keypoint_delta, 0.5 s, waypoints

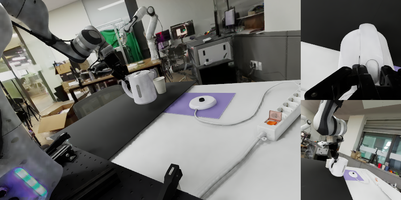R -182 173 856, 36 92 -16, 38 2 92, 19. Camera 379, -10 35 93, 96 28 0

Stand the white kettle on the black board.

R479538521511497509501496472
